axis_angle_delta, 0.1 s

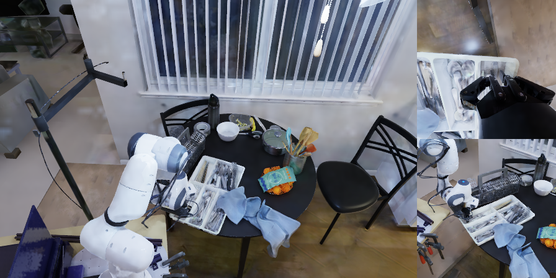R 406 -208 29, 3 5 -100, 47 88 5, 23. Camera -482 -216 1399, 72 -12 -68, -17 -99 0

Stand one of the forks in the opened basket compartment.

position: -0.4 0.1 -0.2; rotation: 0.74 0.67 0.05 0.3; gripper: 2.3
